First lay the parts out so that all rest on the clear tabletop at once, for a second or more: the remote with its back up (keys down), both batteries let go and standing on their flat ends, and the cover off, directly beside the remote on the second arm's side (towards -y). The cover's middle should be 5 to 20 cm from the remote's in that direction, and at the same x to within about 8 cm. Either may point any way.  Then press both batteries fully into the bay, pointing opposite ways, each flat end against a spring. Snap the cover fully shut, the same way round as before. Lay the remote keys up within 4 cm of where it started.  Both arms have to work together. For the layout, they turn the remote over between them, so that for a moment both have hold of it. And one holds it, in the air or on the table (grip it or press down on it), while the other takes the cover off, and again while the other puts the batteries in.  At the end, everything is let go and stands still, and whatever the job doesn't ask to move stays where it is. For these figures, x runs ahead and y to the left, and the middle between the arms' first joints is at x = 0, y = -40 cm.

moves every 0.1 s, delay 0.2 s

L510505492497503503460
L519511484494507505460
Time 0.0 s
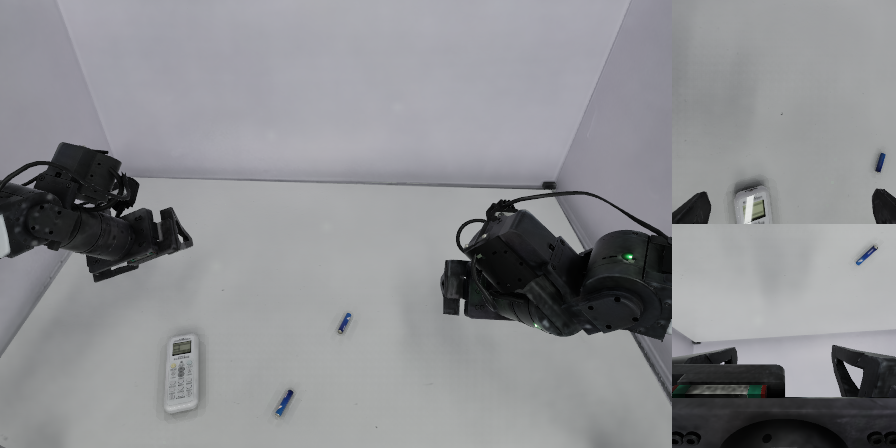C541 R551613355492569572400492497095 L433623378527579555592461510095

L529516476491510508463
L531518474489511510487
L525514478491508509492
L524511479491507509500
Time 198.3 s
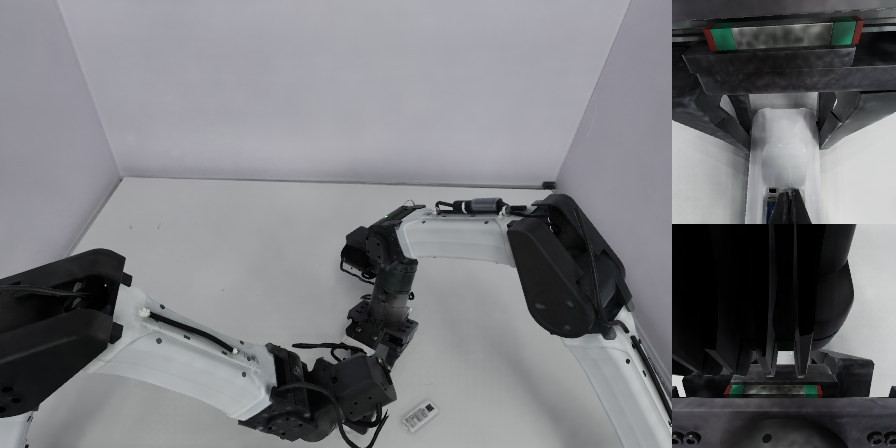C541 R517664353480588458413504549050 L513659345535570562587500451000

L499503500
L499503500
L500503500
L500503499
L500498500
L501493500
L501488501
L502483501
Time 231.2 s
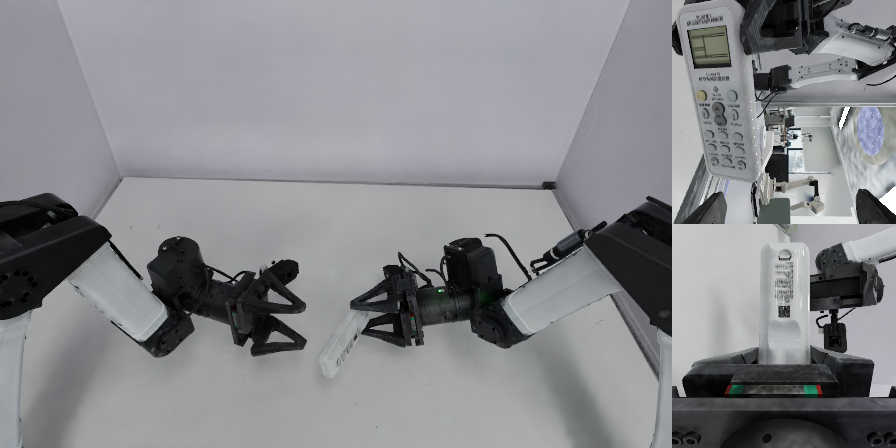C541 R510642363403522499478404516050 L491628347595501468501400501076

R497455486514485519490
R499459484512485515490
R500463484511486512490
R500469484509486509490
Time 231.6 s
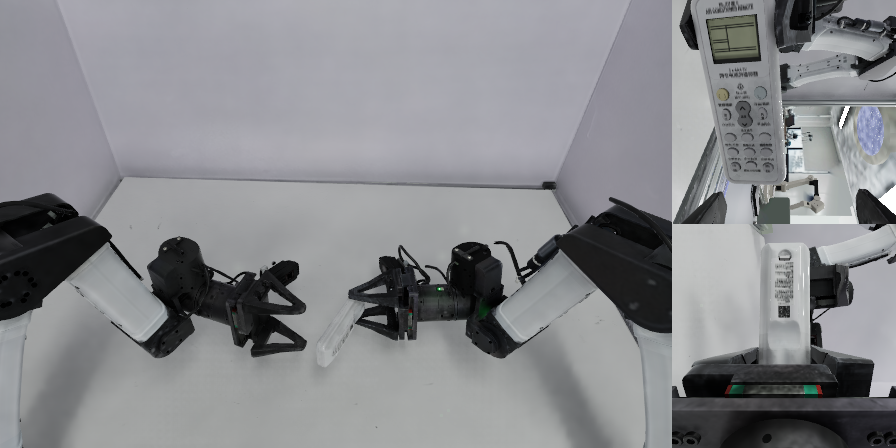C541 R508637364400508499492401510050 L491628347595501468501400501076

R501472485509487508490
R500475485508487507490
R500477487507489506490
R499481489506490504490
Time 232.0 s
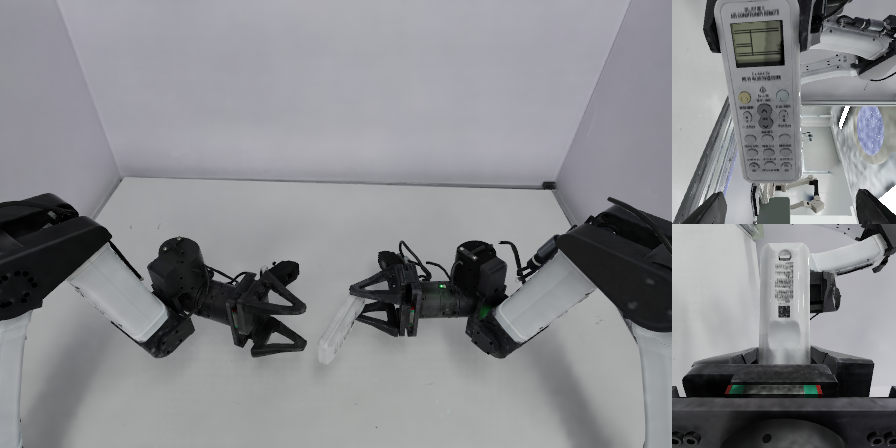C541 R509634364400504496496400507050 L491628347595501467501400501076

R499485492505493503490
R499488495504495502490
R500492497503497501490
R500496499
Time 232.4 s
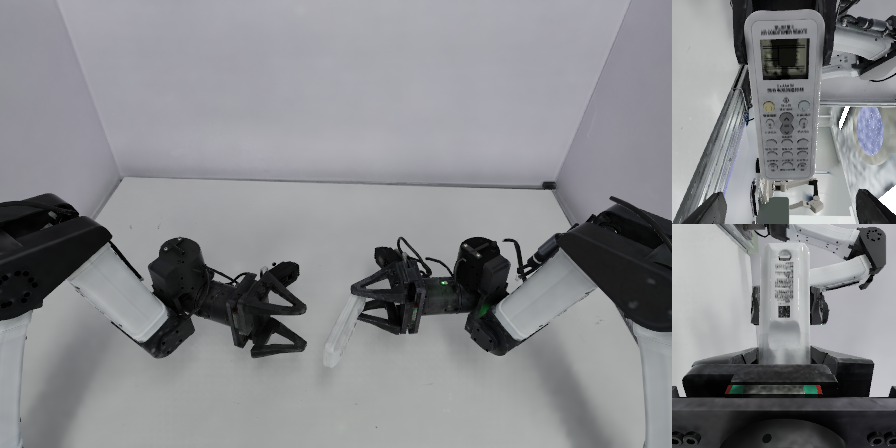C541 R508630361401500489500400503050 L491628347595501467502400502076

hold
R500503501
R500504502
R500504502
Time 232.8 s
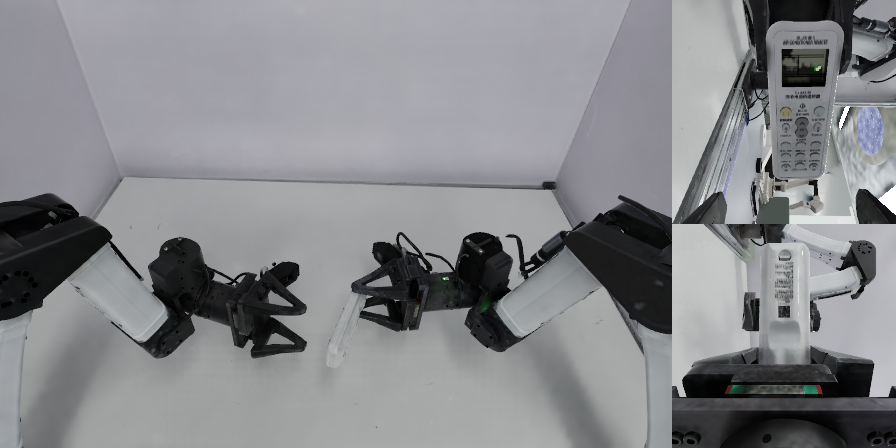C541 R508627360401499485501400500050 L491628347595501467502400502076

R500504502
R500503502
R499502501
hold
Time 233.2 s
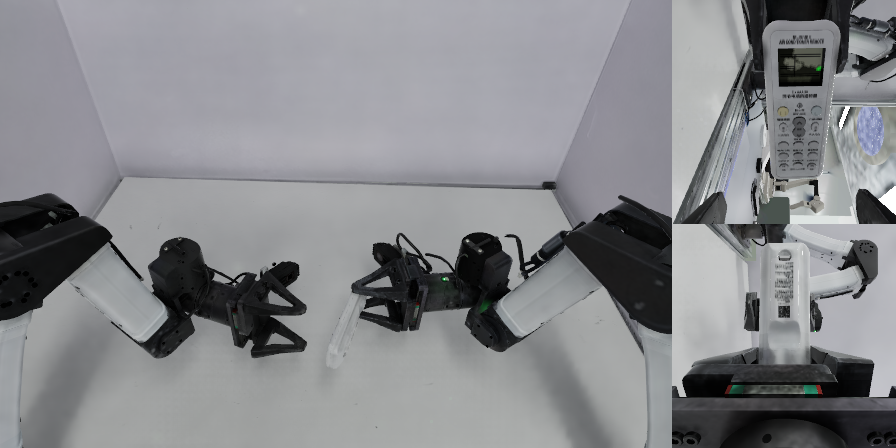C541 R508628360401499485500400501050 L491628347595501467502400502076

hold
hold
hold
hold
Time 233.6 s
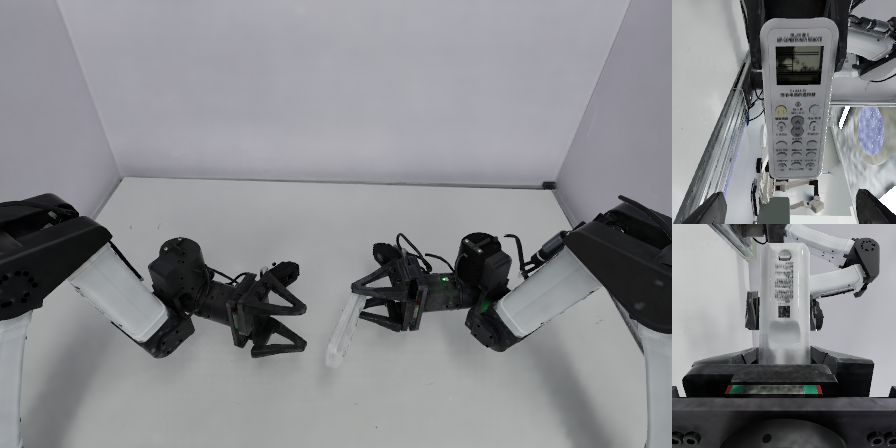C541 R508628360401500486500400501050 L491628347595501467501400502076

hold
L510498497501500500500
L521496494503499501500
L520496495
L523493498503498500500
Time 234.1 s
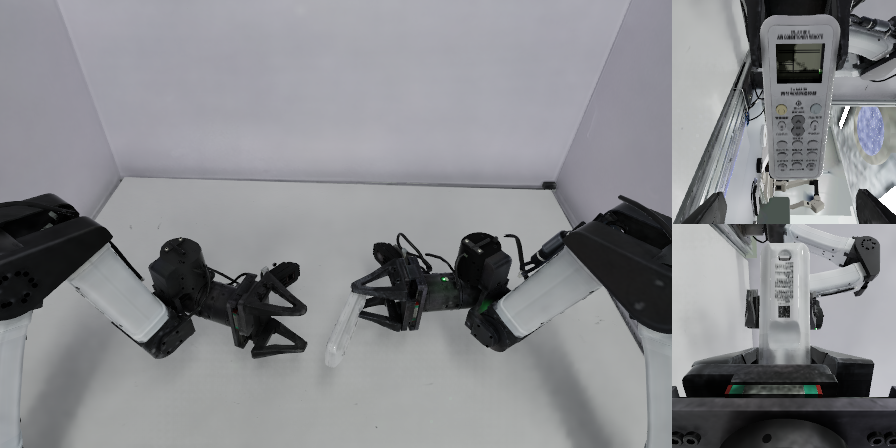C541 R508628361401500487500400501050 L492628346594501467502400502076

L521488503505497498500
L522485504505497497500
L519486503505497497500
L516488502504498498500
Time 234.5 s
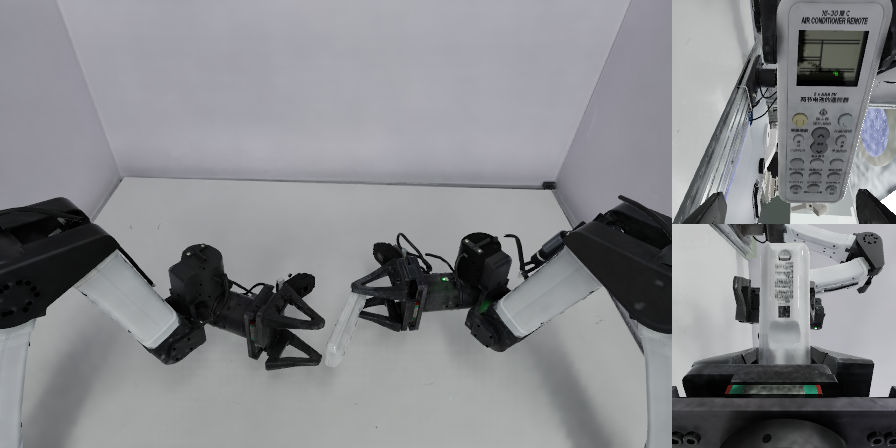C541 R508628361401500487500400501050 L498630343594504466505400502076

L513489504503497498500
L513488504503498498500
L515488503503498498500
L516489502502498498500
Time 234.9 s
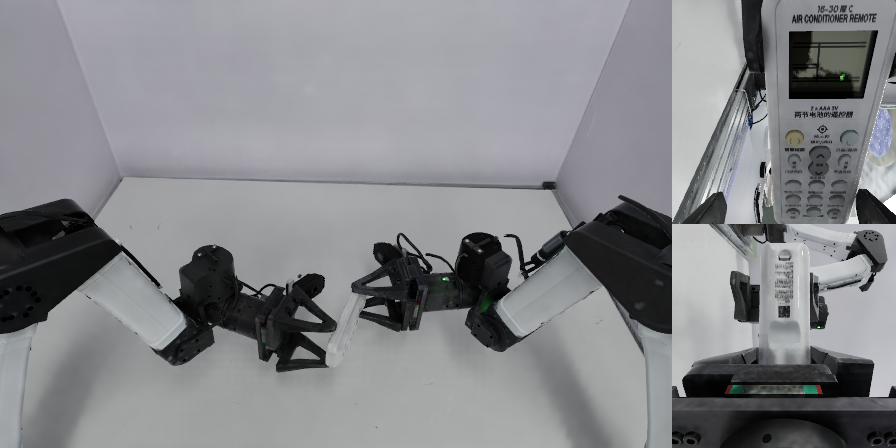C541 R509628361401500486500400501050 L502630341594504466505400500076

L516490502502498498500
L511491505502498498500
L508491506502498498500
L505492506502498498500
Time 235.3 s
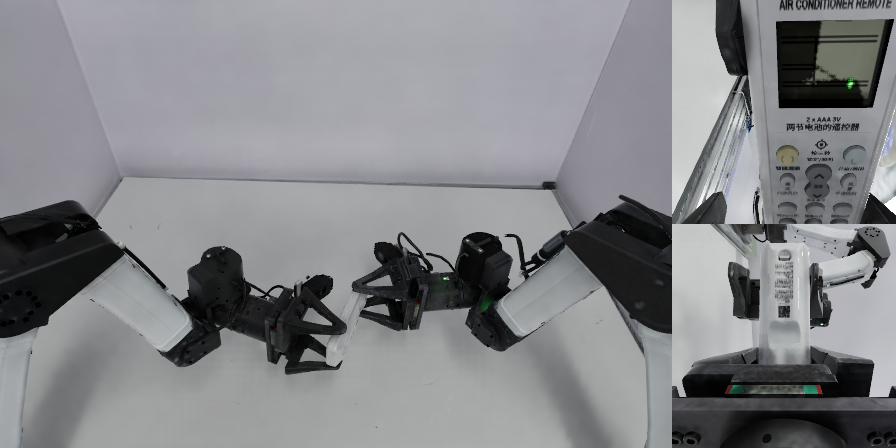C541 R509628361401500487500400501050 L505629340594504467505400500076

L504493506502499498500
L504493505502499498500
L504493505502499498500
L503493504
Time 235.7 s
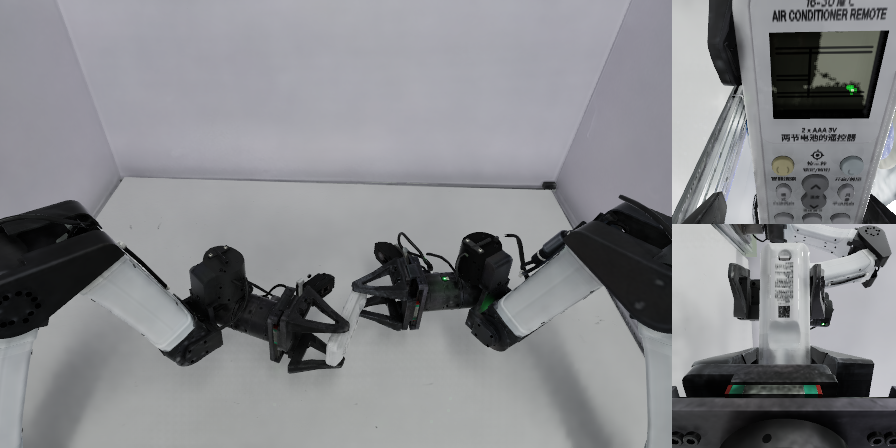C541 R509628361401500487500400501050 L506629341595504468505400500076

L502495503501499498464
L501497501501500499464
L501498501500500499476
L500500500499500500491
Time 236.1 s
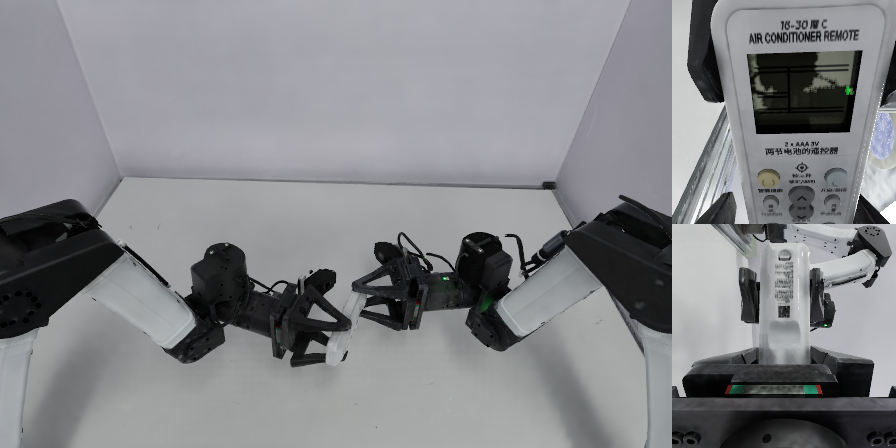C541 R509629361401500487500400500050 L507627342595503468503400498057

L500501500499500500491
L500501500499500500491
hold
hold
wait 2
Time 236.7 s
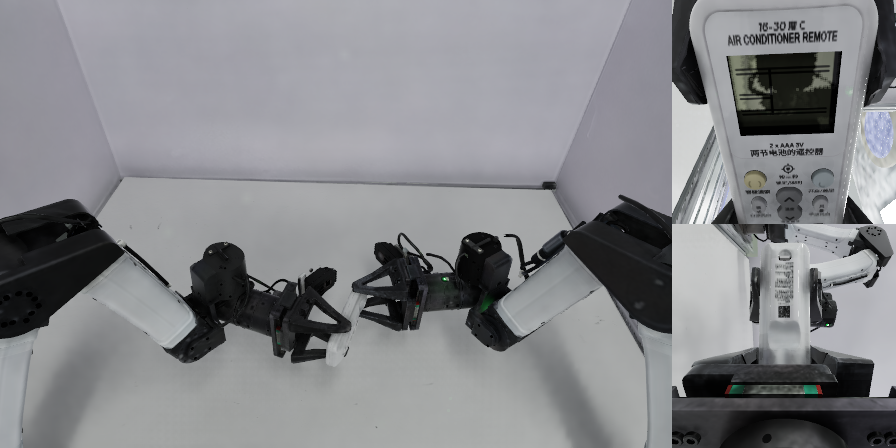C541 R509629361401500487500400501050 L507627342595503468502400498050

R500499500500500501527
R500499499500500501527
R500500499500500500522
R500504499 L500496500
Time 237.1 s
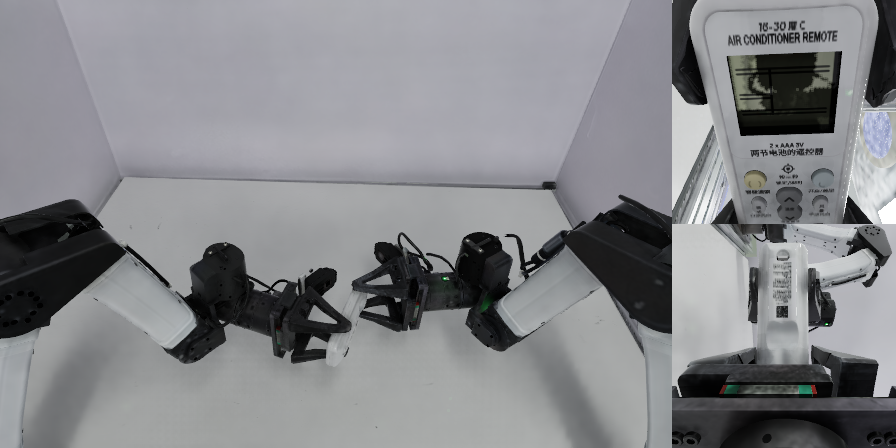C541 R509628361401499487501400501064 L507628342595503468503400499050

R500504499 L500495500
R500504499 L500495500
R500504499 L500495500
R500504499 L500496500
R500504499 L500495500
R500503499 L500495500
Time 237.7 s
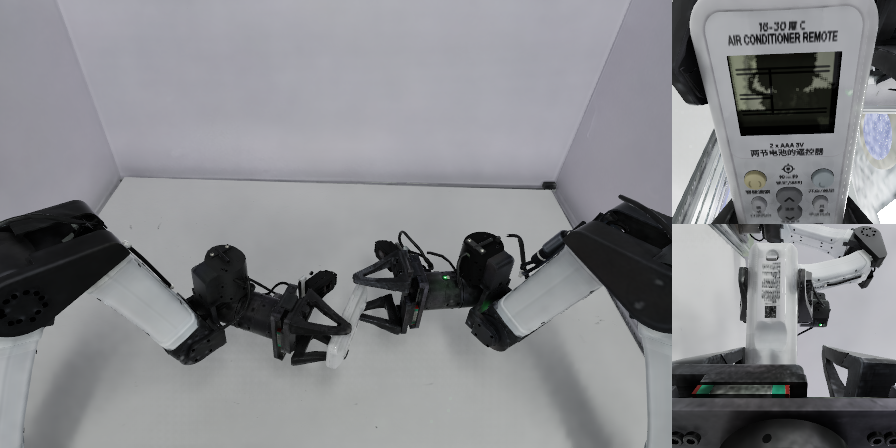C541 R509628361401499487501400501076 L507629342595503468503400500050

L500495500
R515501501 L500494500
R530501503 L500495500
R534500503 L500495500
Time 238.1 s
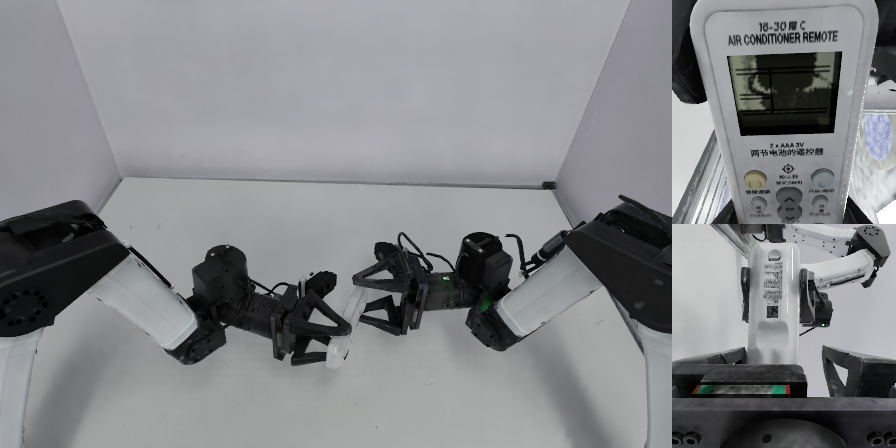C541 R509628361401500487500400502076 L507629342595504468504400500050

R542496506 L490497501502498505490
R544492505503499502500 L480499502502496511490
R538492501504498503500 L478501502501496512490
R526493499504498502500 L468510501500494518490
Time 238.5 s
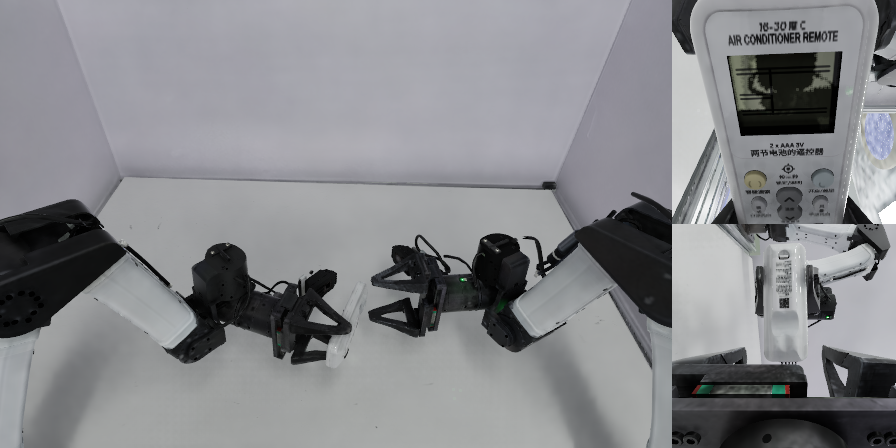C541 R517630363401501489498400505076 L506627342595505468504400498050

R513494496503497502500 L463526501497493525490
R506495495502498501500 L456537498494492531490
R504495496 L452536496494492533490
R504495498 L450537494494492534490
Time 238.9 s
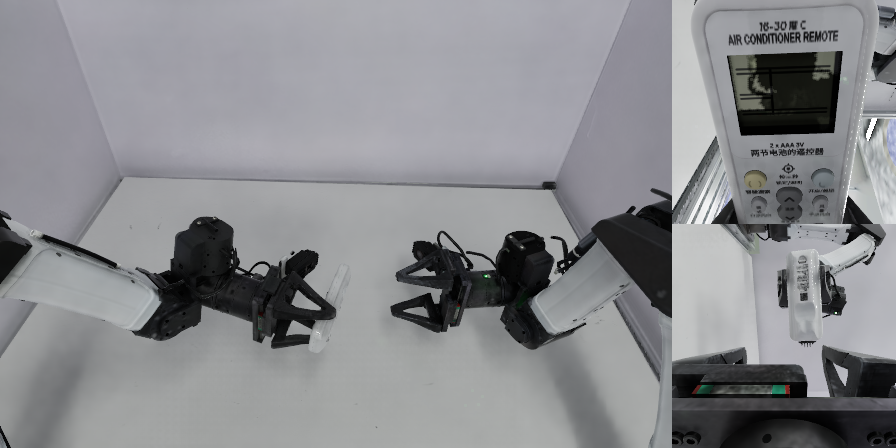C541 R525630364401500489500400503076 L500621343596516475515401492050

R504495498 L450537494493492534490
R503496499 L450533495494492534490
R502498499 L449529495494492533490
L448527494495492532490
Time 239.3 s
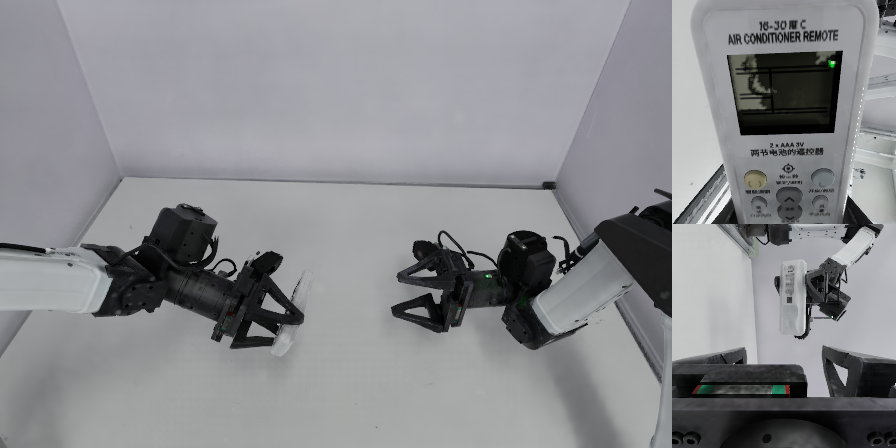C541 R525629363401500488500400502076 L487625343590541484540409494050

L448525493495492532490
L448525492494492532490
L448524493494492532490
L448526493494492531490
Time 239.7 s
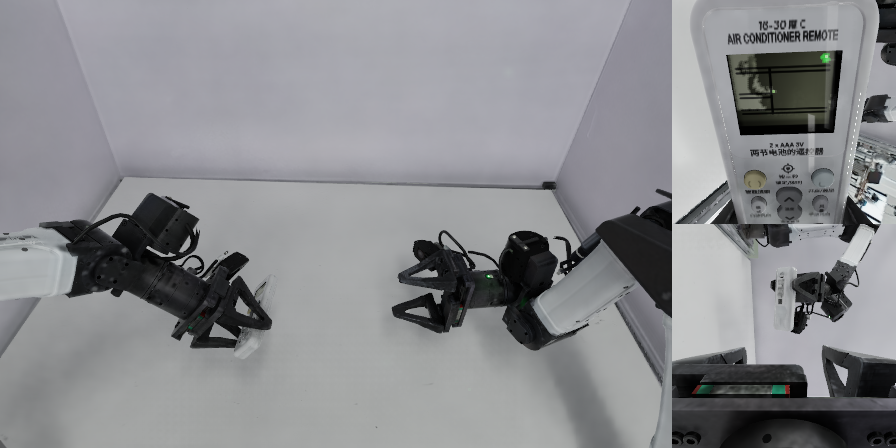C541 R525628363401499487501400501076 L474629344577563492563423498050

L448528493495491531490
L452532492495491531490
L455535492495491531490
L460539494496491531490
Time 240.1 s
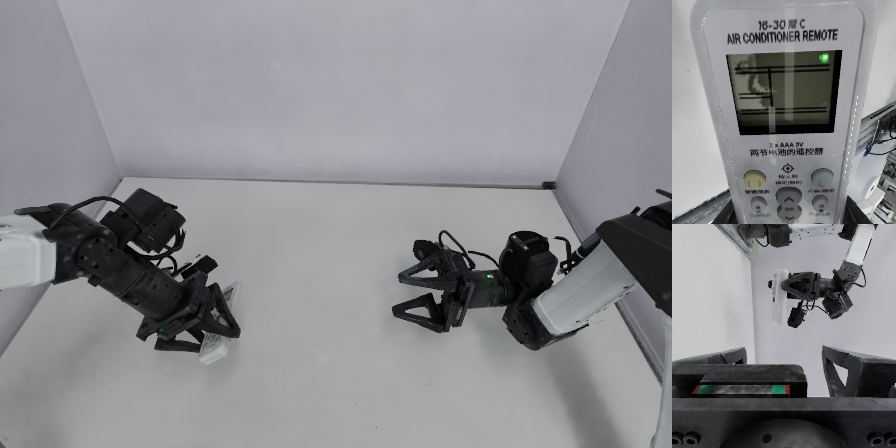C541 R525628363401499487501400501076 L461634343558581498581442503050

L464543494496490531490
L468549493495489531490
L469556492494488532490
L468558491493487532490
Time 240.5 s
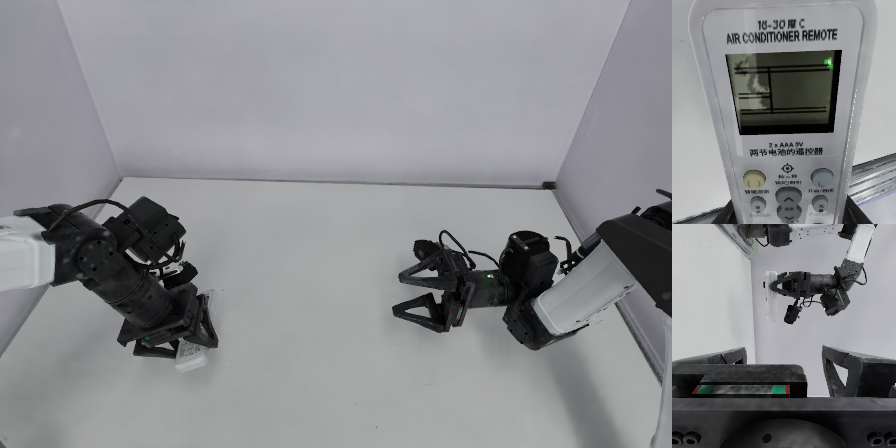C541 R526628363401499487501400501076 L452640344537593504593463507050

L470552492495487530490
L475541495496488524490
L479529495497490517490
L483521494497492511490
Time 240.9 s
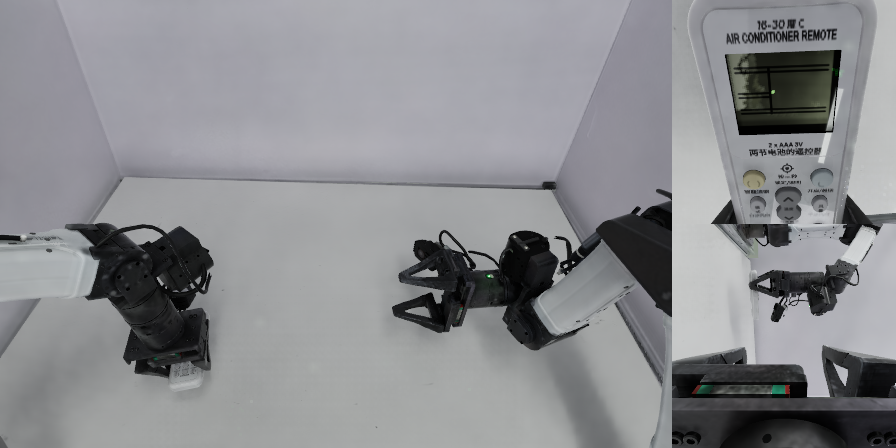C541 R526628363401499487501400501076 L447652343513599504598487513050

L485517492496493509490
L486516490495494508490
L487522489494495507490
L487527489494496507490
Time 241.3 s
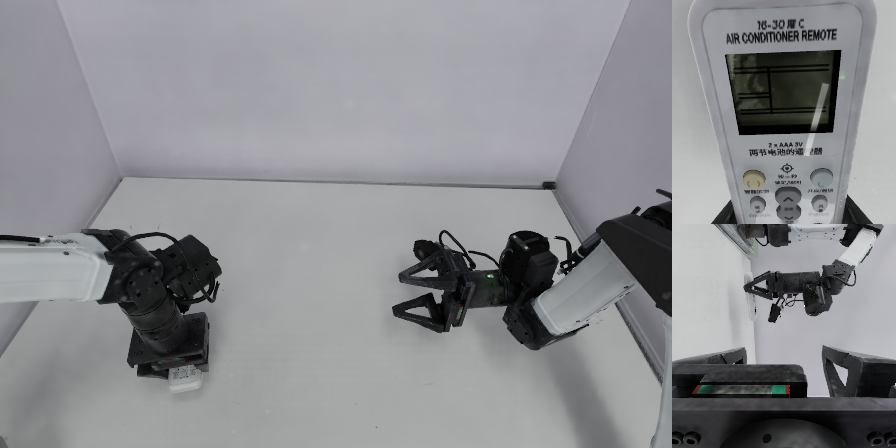C541 R526628363401499487501400501076 L445655345507600506598492517050

L488529490494496506490
L491525493496497505490
L493521495497497504490
L493520495497497504490
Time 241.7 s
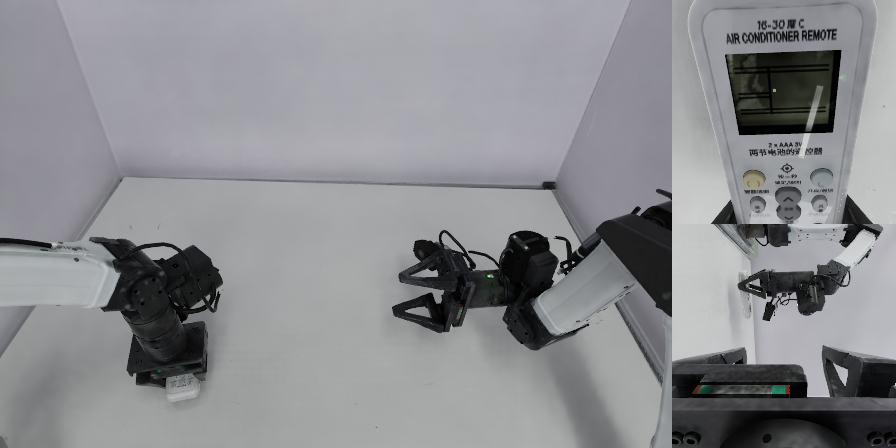C541 R526628363401499487501400501076 L444659343504600504598495519050

L493520494497497504490
L492521493496497504490
L492518493496497504490
L492515493496498504490
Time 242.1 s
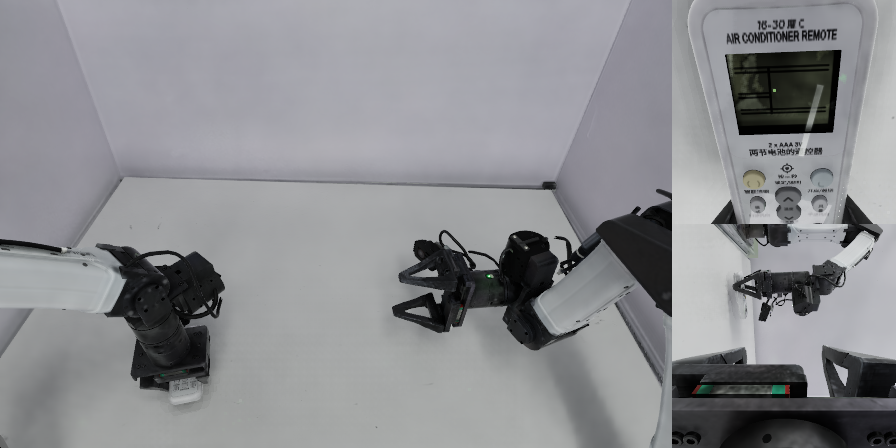C541 R526628363401499487501400501076 L444662344504600505598495519050

L492512492496498504490
L491511492496498504490
L490511491496498505490
L490511491496498505490
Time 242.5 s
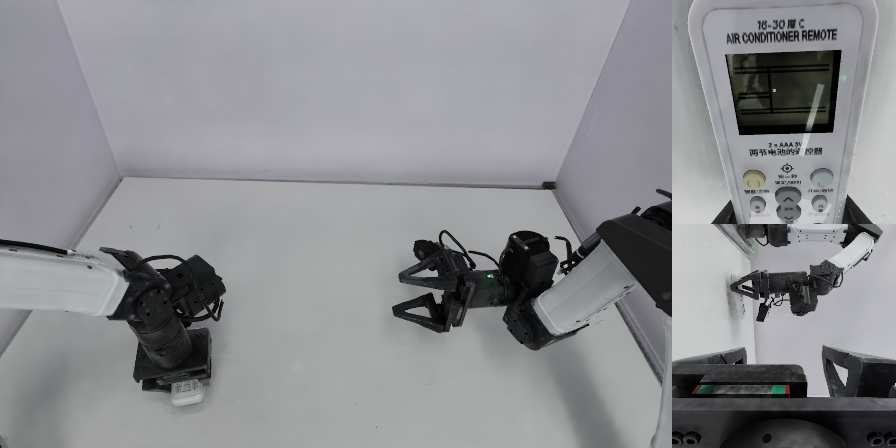C541 R526628363401499487501400501076 L445664344505600505598494519050

L491510492496498505490
L494506494497498503490
L497502497
L497502496
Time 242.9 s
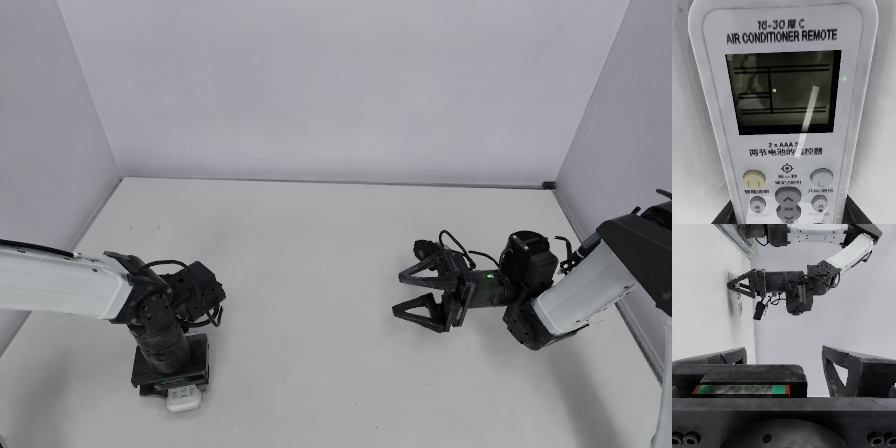C541 R526628363401499487501400501076 L443666343502600503598497520050

L497502497
L497502497
L498502497
L498502498
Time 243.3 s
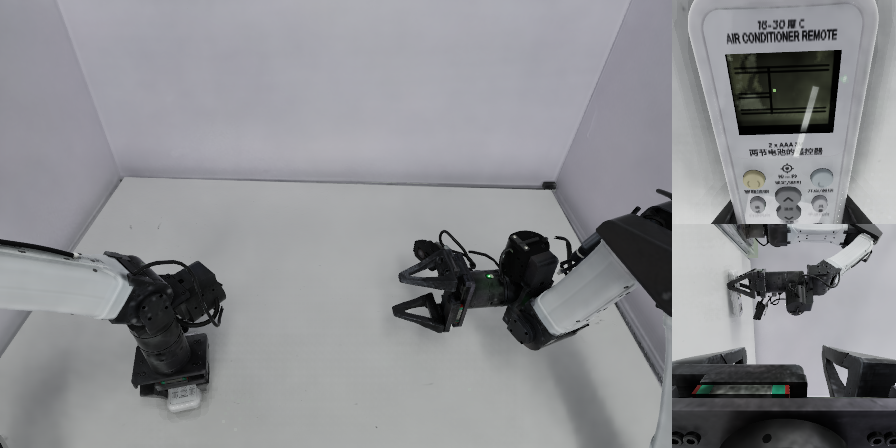C541 R526628363401499487501400501076 L443666343502600503598497521050

L498502498
L498502498
L498502498
L498502498
L498502498
L498502498
L498502498
L498502498
L500501499
L502501500500500500490
L502501500500500500539
L502501500500500499539
L502500500500500499530
L498501498
L498501498
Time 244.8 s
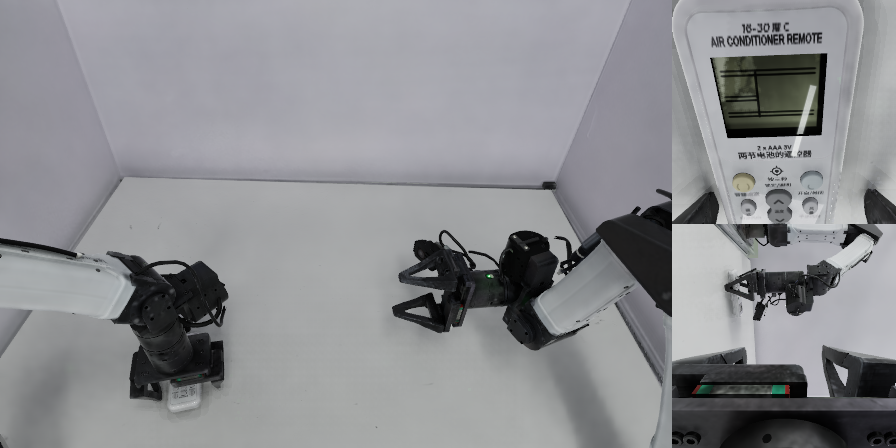C541 R526628363401499487501400501076 L444666343503600504598497521086

L498501498
L498501498
L498491498
L498481498
L497465498
L502449502
L507441508504500496500
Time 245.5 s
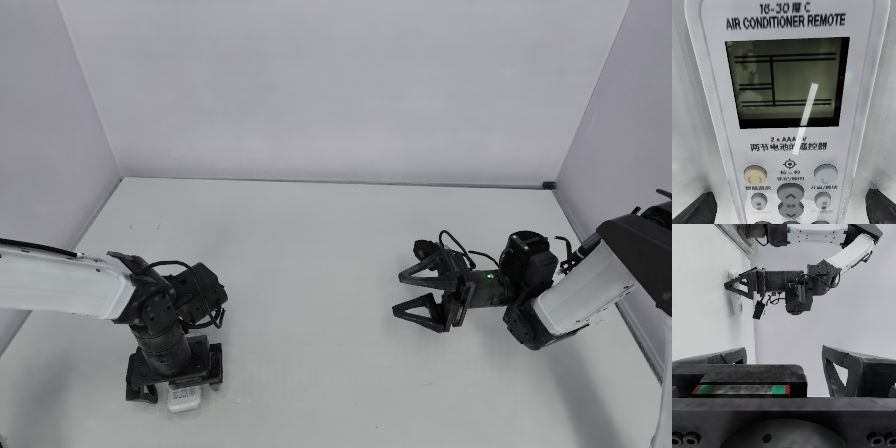C541 R526628363401499487500400501076 L442666341500600500598500522088

L507443508505500495500
L503461503503500497500
L500476500
L501484501
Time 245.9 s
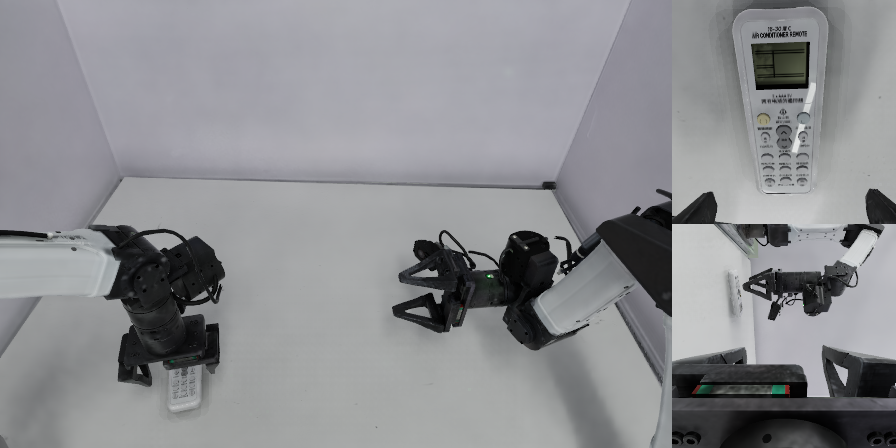C541 R526628363401499487500400501076 L443653342500600501598499522088

L504485505503500496500
L506485507504500495500
L507485508505500495500
L508486507504501495500
